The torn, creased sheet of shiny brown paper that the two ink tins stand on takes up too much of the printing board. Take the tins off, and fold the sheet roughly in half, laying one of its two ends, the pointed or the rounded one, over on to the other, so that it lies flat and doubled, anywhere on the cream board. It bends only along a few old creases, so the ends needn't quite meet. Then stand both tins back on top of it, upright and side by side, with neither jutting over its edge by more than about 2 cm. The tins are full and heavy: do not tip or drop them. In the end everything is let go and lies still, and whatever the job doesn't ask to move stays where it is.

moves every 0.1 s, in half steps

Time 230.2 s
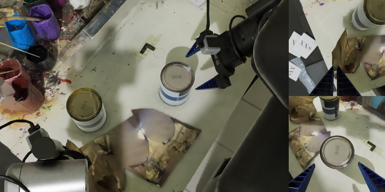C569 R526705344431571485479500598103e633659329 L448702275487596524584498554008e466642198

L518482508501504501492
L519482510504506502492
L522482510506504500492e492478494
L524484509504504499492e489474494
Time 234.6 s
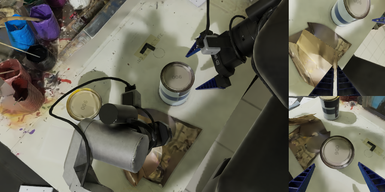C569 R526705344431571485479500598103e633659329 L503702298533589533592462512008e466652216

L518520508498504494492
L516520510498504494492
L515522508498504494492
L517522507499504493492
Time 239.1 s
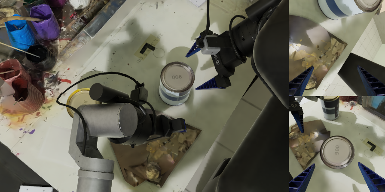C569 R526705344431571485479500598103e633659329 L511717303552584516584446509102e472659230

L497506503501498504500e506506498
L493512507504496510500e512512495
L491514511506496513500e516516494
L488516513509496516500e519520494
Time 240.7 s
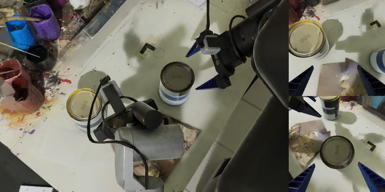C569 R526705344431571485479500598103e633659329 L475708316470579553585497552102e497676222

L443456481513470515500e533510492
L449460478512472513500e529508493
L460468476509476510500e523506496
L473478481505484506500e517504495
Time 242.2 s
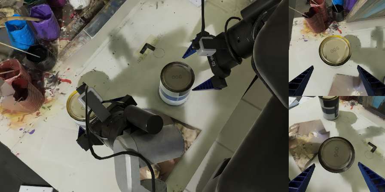C569 R524707344431571485479500598103e631661330 L460702314451571551572499569102e501677221

R487514498 L482514516
R487514498 L485516516
R487514498 L485516516
R486514496 L488518516
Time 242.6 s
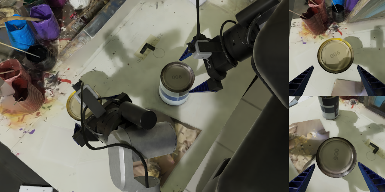C569 R522710343431571485479500598103e629662329 L458705317451571551572500569102e498676222

R486514496 L488518513e476492503
R487514498 L489520512e474490501
R487514498 L487520512
R487514498 L489522512
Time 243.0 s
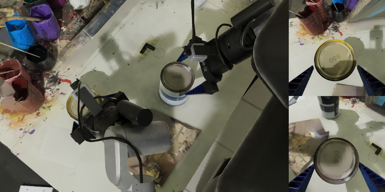C569 R519713343431571485479500598103e627664329 L455710319451571551572500569102e495675223

R487512498 L489520512
R492508497 L494512508
R492508497 L494510508
R490510498 L492514509e484494503
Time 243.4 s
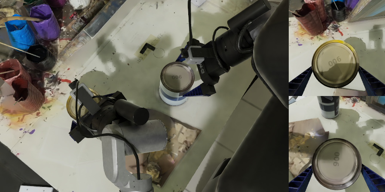C569 R518715343431571485479500598103e626665328 L454713321451571551572500569102e495675223

R492508499 L494512508e483492502
R492506499 L493512507
R492506499 L494512508
R492506497 L494512505
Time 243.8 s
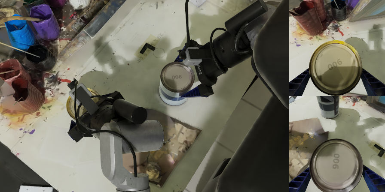C569 R517717342431571485479500598103e624666328 L452716322451571551572500569102e493674224

R493506498 L495508507
R493504498 L497508508
R494504500 L497508508
R493504498 L497506505
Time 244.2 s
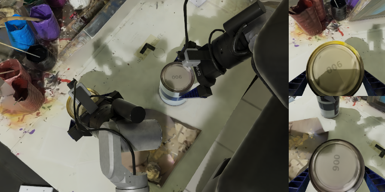C569 R516718342431571485479500598103e624666328 L452717323451571551572500569102e493674225

R496502498 L497502503e487494501
Le487494501
R497500500500500500460 L499500501499500501460
R497500500500500500460 L500500503500500500460
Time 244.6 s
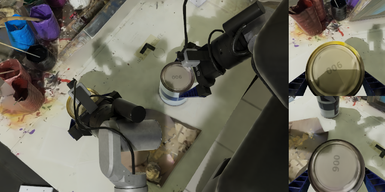C569 R516718342431571485479500598097e624667328 L451718323451571551572500569098e491673225

R497500500500500500460 L499500501500500500460
R497500500500500500460 L499500501500500500460
R499500499500500500460 L500500500500500500460
R500490500 L500492500
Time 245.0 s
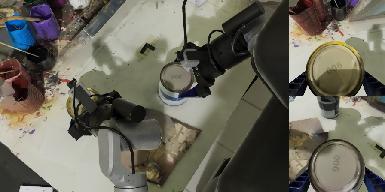C569 R516718342431571485479500598097e623667328 L451718323451571551572500569098e491673225

R500482500 L500482500
R499474501 L499474501
R493468504 L495466507
R491476502 L495472510
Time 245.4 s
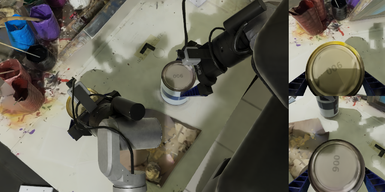C569 R517715342432572485480501598097e623667329 L452715322452572550572500570099e491673225

R493484501 L497482508
R494488502 L497488505
R494490502 L497488505
R494490502 L497488505
R494490502 L498488507
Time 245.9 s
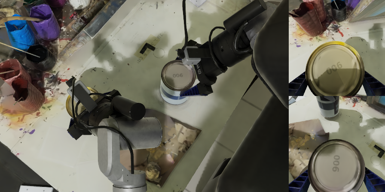C569 R516715342432572485479501598097e623667329 L452715323452572550572500569099e490673225

R494492502 L497490505
R496494501 L498492504
L500496503
hold
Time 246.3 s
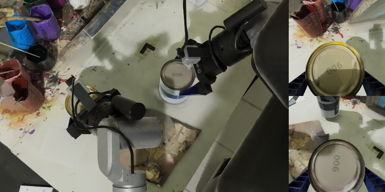C569 R516714342431571485479500598097e623667329 L451714323451571551572500569099e490673225

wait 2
R499494493 L506492495
R497488484 L512486489
R497490476 L517488483500504500490
R496492471500496500490 L520494477500510500490
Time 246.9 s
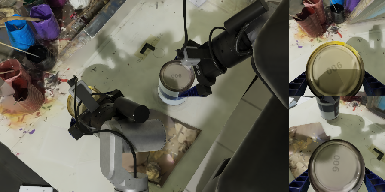C569 R515711340431571486479499598097e623667329 L454711321452571552574500568099e490673223

R496496471500492500490 L523500477500516500490
R496500471499492499490 L522502480500518500490
R496500471500490500490 L522502480499520499490
R495500470500490500490 L524502479499522499490
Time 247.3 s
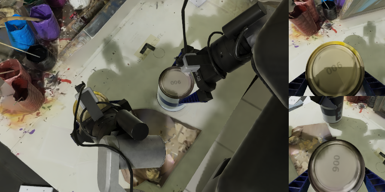C569 R514711334432571481473499596097e622667329 L459711317460571558583500556099e488671214

R493500471499490501490 L521502479500520500490
R495502473500490500490 L521502479500520500490
R496504471499492499490 L521502479500520500490
R496502471499490499490 L520500480500520500490
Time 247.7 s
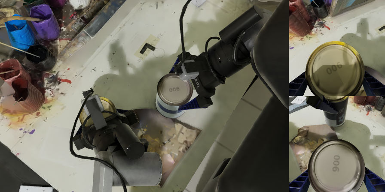C569 R513711329433571477467500594097e621668329 L463711313470571564590500543099e485667205

R495500470500490500490 L521502479500520500490
R495502470500490500490 L521502479500520500490
R495502470499490499490 L521502479499520499490
R495500473499490499490 L521500479499520499490
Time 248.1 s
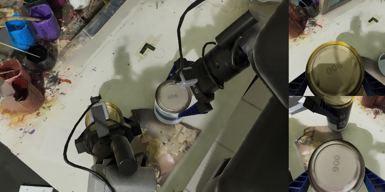C569 R512711324435571472460500592097e619669330 L467710309480571568596500528099e482661198

R496502471500490500490 L521502479500520500490
R495504470500490500490 L521502479500520500490
R495504470499492499490 L524504479499520499490
R496504471499492499490 L524502479500520497490
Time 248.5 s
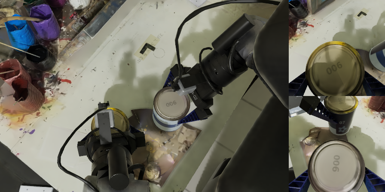C569 R510711318437571468455499589097e617670331 L472710306491571570599500513099e479654193

R496504471499490499490 L523502477501520499490
R496504471500490500490 L521502479500520500490
R496502471500490500490 L523504477499520499490
R495502470499490499490 L521502479499520499490
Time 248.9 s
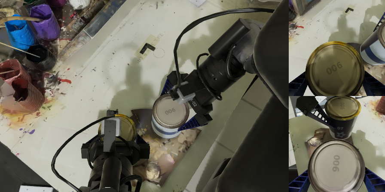C569 R510711313439571464449499586097e614671331 L477710301502571571600500497099e475647188

R493502471499490499490 L520502480499520499490
R496504471499490499490 L520502480500520500490
R496504471500492500490 L517502480500520500490
R498504470500492500490 L518504478499518499490
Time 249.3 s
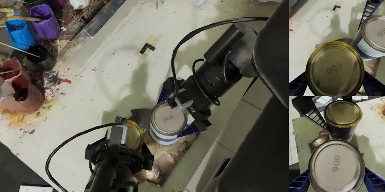C569 R508711308441571460443499582097e611672332 L481710297513571570598500481099e471640187

R496508471499492499490 L515508481499516499490
R497514476499492499490 L517512480499514499490
R498522483 L510518484500508500490
R498524486 L506524489
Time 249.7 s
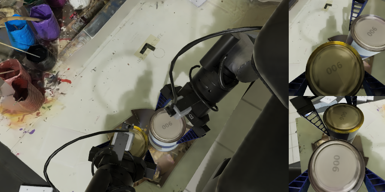C569 R507713304443571458440499580097e610673331 L484713294519571568596501472099e470637186

R501520492 L505524493
R503516492 L504520496
R503510495 L500510497
R503506495 L502504496
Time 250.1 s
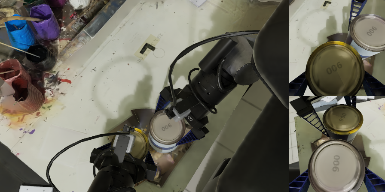C569 R507716304443571458440499580097e610673331 L485715294519571568596501472099e471638187

R503504495499500499514 L502502496499500499514
R503504495499500499507 L502502496499500499505
R503504495499500499506
R506508498 L501508492
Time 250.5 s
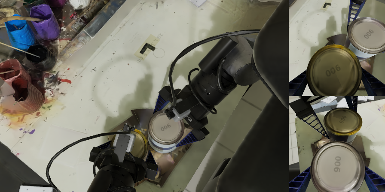C569 R507715303443570458440499580103e610673330 L485715295519570569596501472102e471638187

R504508499 L499508493
R504506499 L500508494
R510496505 L499498487
R515488511 L497488481
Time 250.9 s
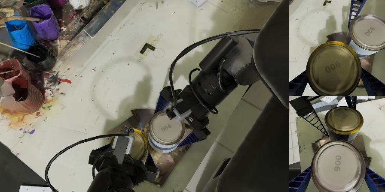C569 R508715304443570457440500580103e611672330 L484715292519571568596500472103e470636186

R518482514 L496482480
R518482514 L495480483
R518482514 L494480484
R519482515 L495480483
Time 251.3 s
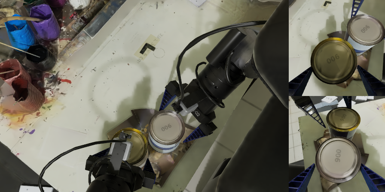C569 R512711306443570457440500580103e614671332 L483711288520571568596500472103e470630183

R517480517 L494480481
R516480518 L494480481
R516482515 L494480484
R516482515 L495480483
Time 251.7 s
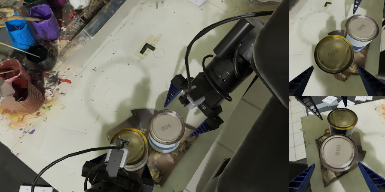C569 R515707309443570457440500580103e617669334 L482707284520571568596500472103e470623180

R517482517 L495480483
R517482517 L494480481
R509488510 L496488490
R502496506
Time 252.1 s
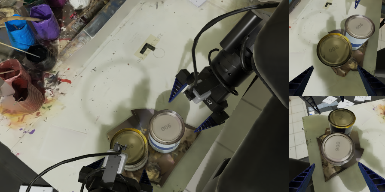C569 R518705311443571457440500580103e619667336 L481704281519571568596500472103e470617179

hold
hold
hold
hold
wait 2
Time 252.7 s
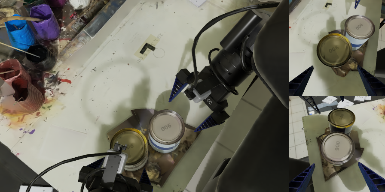C569 R518705311443571457440500580103e619667336 L481704281519571568596500472103e470617179

hold
hold
hold
hold
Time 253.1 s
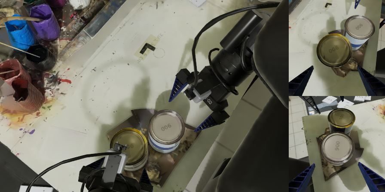C569 R518705311443571457440500580103e619667336 L481704281519571568596500472103e470617179

hold
hold
hold
hold
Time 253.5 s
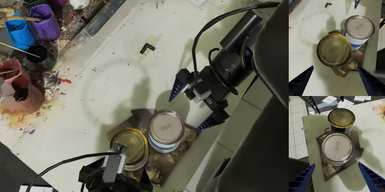C569 R518705311443571457440500580103e619667336 L481704281519571568596500472103e470617179

done
